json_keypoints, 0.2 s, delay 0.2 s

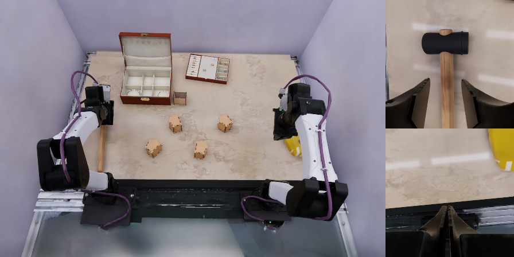R 204 -319 170, 28 -2 -96, -8 -100 -1, 2. L 307 379 69, 55 26 -79, 12 -96 -24, 45. Camera -193 -7 960, 47 0 -88, 3 -100 2
{"right": {"points": [170.0, -317.0, 284.9, 205.1, -307.8, 169.9, 203.2, -330.1, 169.7]}, "left": {"points": [240.7, 347.2, 164.3, 310.6, 347.9, 61.6, 303.0, 410.1, 77.1]}}

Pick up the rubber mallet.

{"right": {"points": [169.9, -319.2, 275.1, 199.2, -310.8, 158.6, 197.2, -332.2, 158.5]}, "left": {"points": [239.0, 349.2, 160.1, 308.5, 351.5, 56.9, 300.3, 414.5, 73.7]}}
